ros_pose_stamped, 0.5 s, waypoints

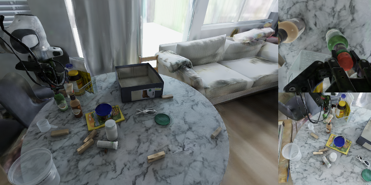R 491 216 154, 0 0 -100, -41 91 0, 28. Camera 237 -516 577, 66 47 -58, 58 -81 0
pose: {position: {x: 0.4913, y: 0.2165, z: 0.1537}, orientation: {x: 0.210, y: -0.978, z: 0.000, w: 0.002}}
gripper: {position: 0.0285}

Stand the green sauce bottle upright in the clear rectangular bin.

pose: {position: {x: 0.5125, y: 0.2133, z: 0.3451}, orientation: {x: 0.210, y: -0.978, z: 0.000, w: 0.003}}
gripper: {position: 0.0000}
